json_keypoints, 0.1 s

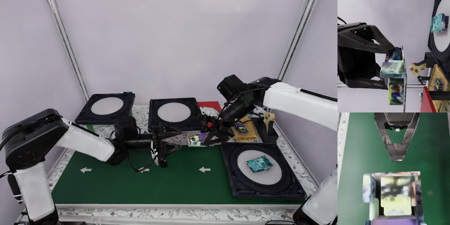R 240 -114 224, -4 63 -77, 100 5 -1, 49. L 237 -18 210, 5 -100 0, -1 0 -100, 70. Camera -200 -4 667, 80 3 -60, 2 -100 -2
{"right": {"points": [244.5, -190.4, 316.6, 205.2, -115.8, 224.5, 274.2, -112.6, 223.5]}, "left": {"points": [231.0, 101.5, 210.2, 236.5, -18.5, 165.7, 237.1, -18.2, 255.2]}}

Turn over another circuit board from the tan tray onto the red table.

{"right": {"points": [244.5, -190.4, 316.6, 208.7, -115.7, 224.4, 270.7, -112.8, 223.6]}, "left": {"points": [228.2, 84.0, 208.7, 233.7, -35.4, 162.4, 235.1, -36.2, 252.8]}}
